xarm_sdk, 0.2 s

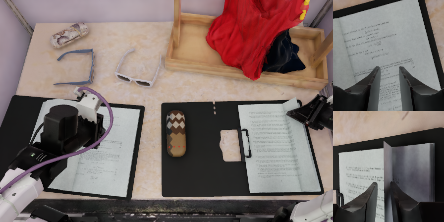R 353 -413 47, 71 44 -55, 0 -78 -62, 18. L 274 206 124, 71 -26 -66, -35 -94 0, 25. Camera 3 -17 841, 41 3 -91, 1 -100 -3
right.set_servo_cartesian([353.2, -412.9, 47.0, -131.3, -33.9, -32.2])
right.set_gripper_position(171)
left.set_servo_cartesian([274.4, 205.7, 123.6, -179.6, -48.8, -20.9])
left.set_gripper_position(239)

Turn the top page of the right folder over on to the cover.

right.set_servo_cartesian([349.9, -404.3, 45.4, -132.0, -31.3, -30.3])
right.set_gripper_position(174)
left.set_servo_cartesian([274.4, 205.7, 123.7, -179.6, -48.9, -20.9])
left.set_gripper_position(237)
